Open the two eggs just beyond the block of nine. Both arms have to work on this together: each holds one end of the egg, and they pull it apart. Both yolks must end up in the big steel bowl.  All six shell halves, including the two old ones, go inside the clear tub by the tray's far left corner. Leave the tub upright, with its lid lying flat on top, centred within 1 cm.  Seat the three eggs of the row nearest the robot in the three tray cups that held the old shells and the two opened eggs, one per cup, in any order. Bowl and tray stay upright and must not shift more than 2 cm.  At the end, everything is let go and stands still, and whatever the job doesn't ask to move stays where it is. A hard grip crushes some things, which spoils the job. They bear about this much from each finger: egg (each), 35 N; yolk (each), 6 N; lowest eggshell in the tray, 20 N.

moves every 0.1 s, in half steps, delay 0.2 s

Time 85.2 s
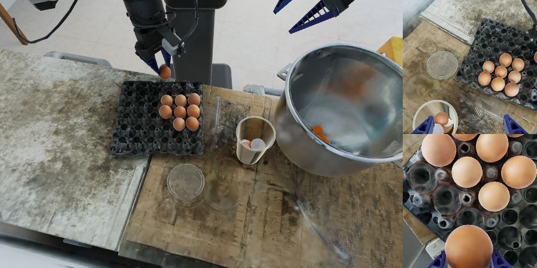C563 R472657382518596481429500430036e399595399 L538590356429564471462499592058e612573426

hold
R503502494e504500498
R507506471e509504495
R512510442e516508492
R511516419e521512489
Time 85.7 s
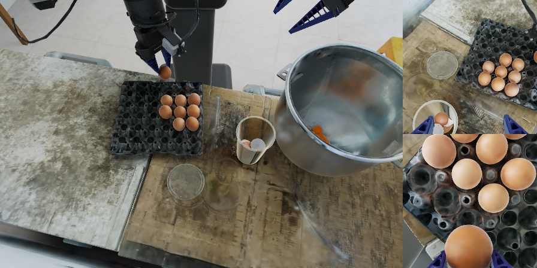C563 R472657381518596481429500429036e400595399 L538590356429564471462499592058e612573426

R507522408501502497500e524514489
R501524404e524514489
R492528409e526514489
R487528421501504502500e524512489
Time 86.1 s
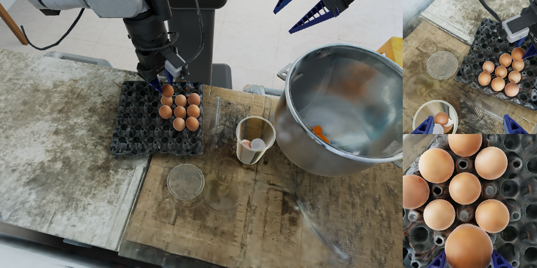C563 R474661365519596481430500429036e404597397 L538590356429564471462499592058e612573426

R486524440e520508491
R492514464e513506495
R497504486e505502497
hold
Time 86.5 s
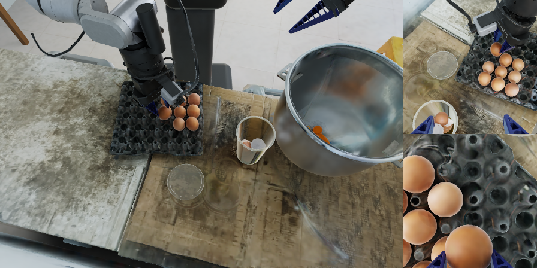C563 R472666350518597482429500430036e408599395 L538590356429564471462499592058e612573426

hold
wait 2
R502512499
R500522500
R497530504
